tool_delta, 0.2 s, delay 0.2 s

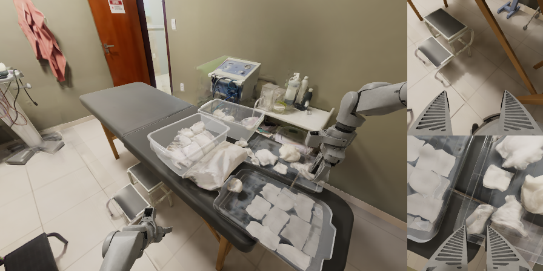R 497 557 476, -2 100 -4, 33 4 94, 41. L -209 848 375, -1 88 48, 100 -1 3, 119. Base. Camera 648, 1 59 81, 100 -2 0

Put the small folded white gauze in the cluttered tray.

R496501501500499500497 L500500500 B500500500
